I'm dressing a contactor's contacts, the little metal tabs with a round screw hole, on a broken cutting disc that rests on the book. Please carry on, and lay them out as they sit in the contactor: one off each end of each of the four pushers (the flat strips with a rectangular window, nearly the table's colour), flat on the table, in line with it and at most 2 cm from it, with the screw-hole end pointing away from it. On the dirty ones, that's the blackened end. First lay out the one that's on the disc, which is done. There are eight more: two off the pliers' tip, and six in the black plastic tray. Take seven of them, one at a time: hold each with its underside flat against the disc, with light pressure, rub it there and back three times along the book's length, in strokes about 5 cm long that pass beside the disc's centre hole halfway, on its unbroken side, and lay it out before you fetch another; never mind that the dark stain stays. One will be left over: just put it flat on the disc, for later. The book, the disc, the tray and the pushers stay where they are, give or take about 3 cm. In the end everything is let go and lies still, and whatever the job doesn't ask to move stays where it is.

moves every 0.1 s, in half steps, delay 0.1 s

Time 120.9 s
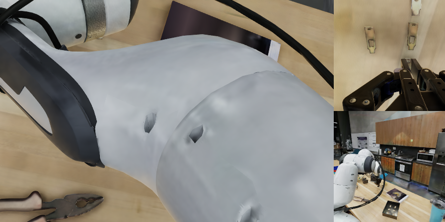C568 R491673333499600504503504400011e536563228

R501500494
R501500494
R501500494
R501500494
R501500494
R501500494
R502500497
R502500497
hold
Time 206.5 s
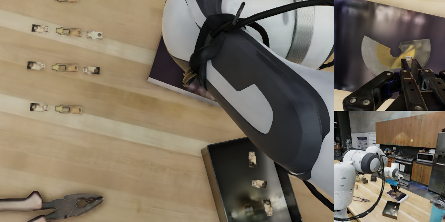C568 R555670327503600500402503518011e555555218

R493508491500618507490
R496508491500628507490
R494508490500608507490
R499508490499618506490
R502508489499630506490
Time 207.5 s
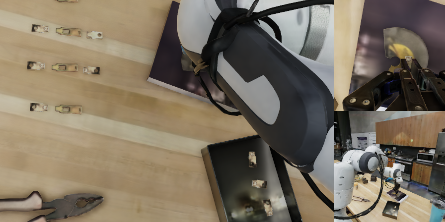C568 R561670327502600501513499599011e554555218

R510508487499624506490
R505508487499632506490
R501508487499608506490
R501508487499618506490
R494508487498584508490
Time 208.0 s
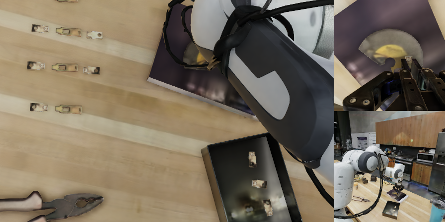C568 R566670327503600501582497557011e553555218

R488508488498556508490
R484508488498528508490
R481508489496516507490
R478508489496510507490
R478508489496508507490
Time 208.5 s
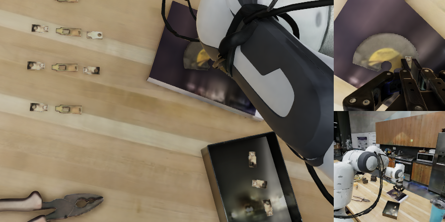C568 R568670326502600501592497538011e553555218

R478508489496506507490
R478508489496506507490
R474508494496456507490
R467508497494412506490
R467508497494412506490
R462508498495392504490
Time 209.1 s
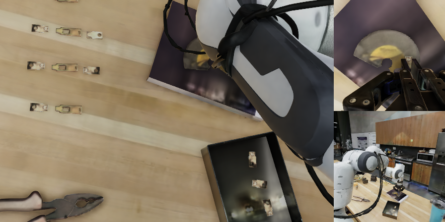C568 R567670327502600501577498563011e553555218

R457508498495376504490
R460508497495398504490
R457508498496386502490
R455508497496374502490
R460508497496396502490
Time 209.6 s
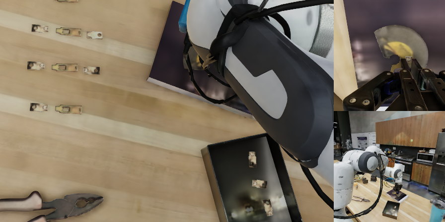C568 R563670327501600501524499597011e553555218

R460508497496386502490
R462508498497376501490
R466508498497396501490
R467508497497384501490
R469508498497376501490
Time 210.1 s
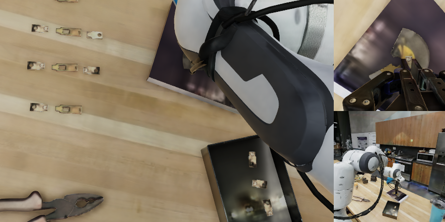C568 R559670327501600500452500588011e554555218

R472508497498396503490
R473508498498384503490
R474508496497376501490
R474508496497396501490
R473508495499384502490
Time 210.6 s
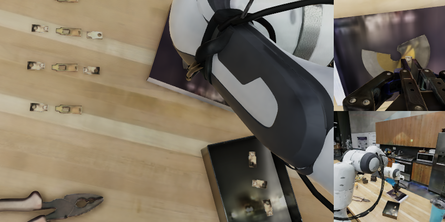C568 R557670327501600500405501532011e555555218

R473508495499376502490
R475508495499396502490
R475508495497382501490
R474508494497374501490
R474508494497394501490
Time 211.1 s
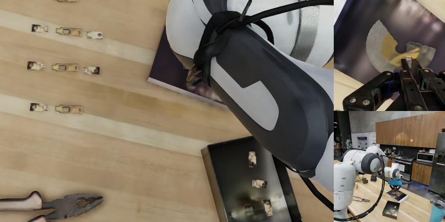C568 R555670328501600501408502462011e556555218

R472508493496384502490
R472508493496376502490
R475508492496396502490
R479508492496434502490
R482508492496468502490
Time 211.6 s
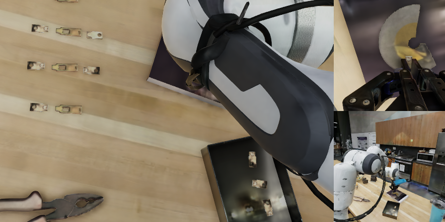C568 R553670328501600501456502410011e557555218

R484508493496486502490e492500502
R485508491496492502490e492500502
R485508491
R485508491
R485508491
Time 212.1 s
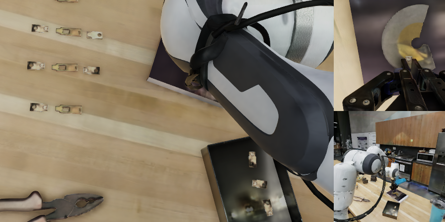C568 R553670328501600501464502407011e557555218

R485508491
R492508490498516503490
R499508490498534503490
R502508489498582503490
R503508490498620503490
R503508490499642506490
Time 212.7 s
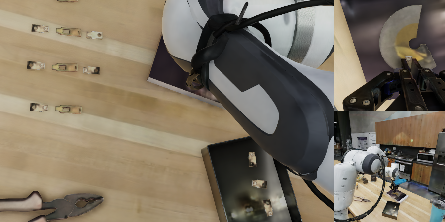C568 R554669328502600501439502421011e557555218

R498508492499612506490
R498508492499620506490
R498508492499632506490
R498508492499648506490
R495508492499616506490
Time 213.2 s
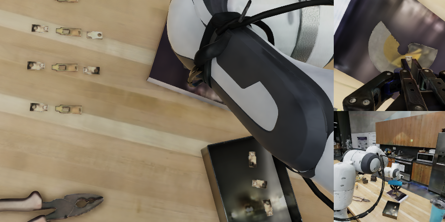C568 R557670328503600501402503481011e555555218

R495508492499620506490
R495508492500632507490
R498508492500646507490
R493508491499614506490
R496508491499620506490
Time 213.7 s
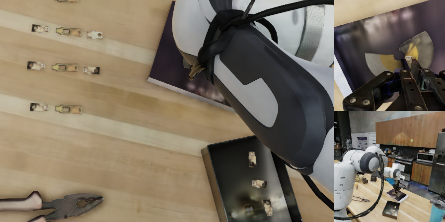C568 R559670328503600501419502559011e554555218

R501508491499632506490
R508508491499652506490
R513508489499662506490
R516508489499666506490
R516508489499664506490
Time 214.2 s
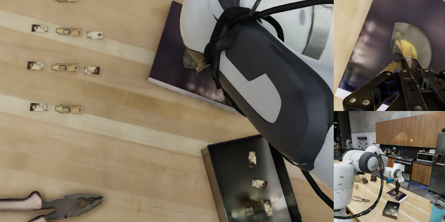C568 R563670327503600501493499600011e553555218

R507508488498622508490
R507508488498622508490
R504508489498634508490
R504508489498652508490
R495508488498614508490
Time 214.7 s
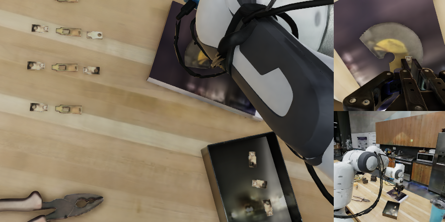C568 R568670327502600501573497569011e553555218

R489508491496568507490
R482508492496532507490
R479508492496516507490
R479508492496510507490
R477508491496508507490
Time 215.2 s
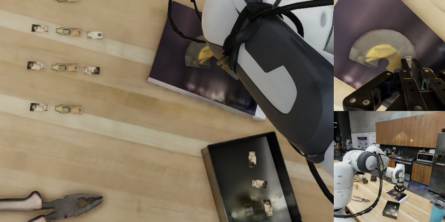C568 R570670326503600501592497539011e552555218

R477508491496506507490
R477508491496506507490
R473492491496504507490
R468478488496502507490
R426468468496486507490
R386460449496470507490
R343460428496444507490
R321460410496426507490
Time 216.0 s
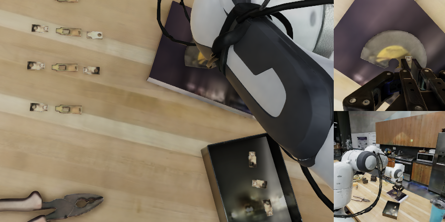C568 R563669325502600500589498546011e551554217

R317462396496412507490
R323466390497404505490
R336472393498400503490
R344476398498400503490
R373488416499406502490
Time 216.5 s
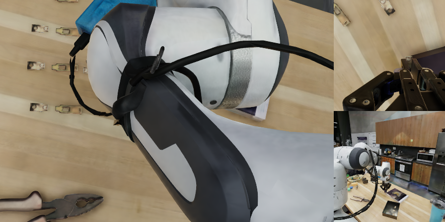C568 R530668310499600497550503586011e546550207

R400500434499414502490
R440508455502434501490
R467516473502450501490
R486512485503470502490
R491510492503484502490
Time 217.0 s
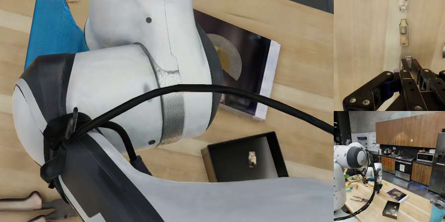C568 R515671301501600495506505600011e543548204

R490504497502492501490
R492502498
R491496499
R490492501
R490490501
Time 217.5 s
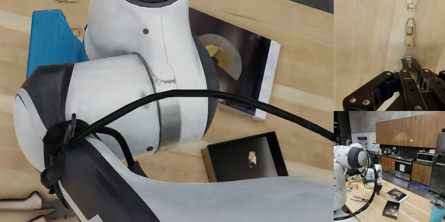C568 R515674300501600495502505600011e543549204

R490488501
R490488501
R490488501
R491488499
R491488499
R492488498
R497488498
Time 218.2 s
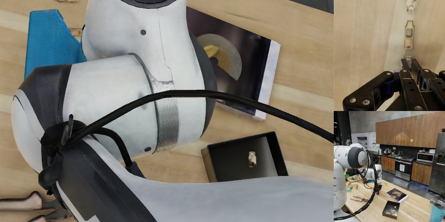C568 R514674300501600495501505600011e542549204

R498490499
R501492498
R500496496
R500500496
R501502494
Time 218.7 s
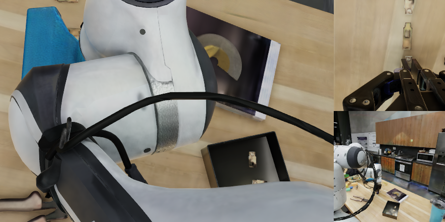C568 R514673301500600497501503600011e543548203

R501502494
R501502494
R500502496
hold
hold
hold
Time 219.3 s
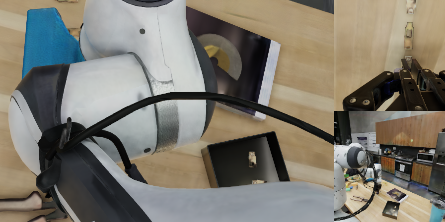C568 R514673300501600496501504600011e543548203

hold
R500506500
R500512500
R500514500
R500514500
R498512503502500501514
R499510506502500501511
R498508508503500502511
R498508508
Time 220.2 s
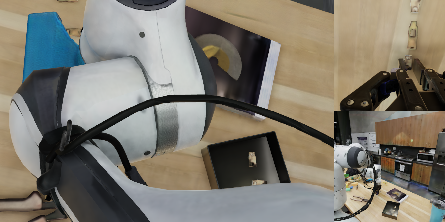C568 R514674299501600495501505600021e543548203

R498508508
R498508508
R499506506
R498506503
R498504503
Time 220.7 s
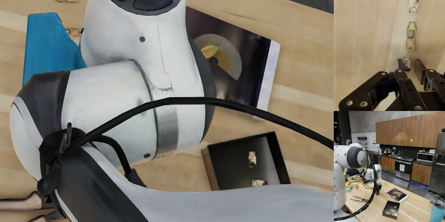C568 R514674300501600496501504600022e543548203

R498504503
hold
R499476502498502499507
R502450501498504499507
R529418487498516499507
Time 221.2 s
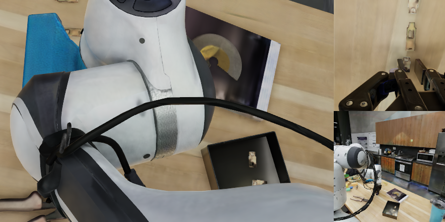C568 R514674300500600497501503600026e543548203

R558388469497526501500
R606398442498544499500
R640418420498558499500
R661452400498572499500
R667476387498580499500
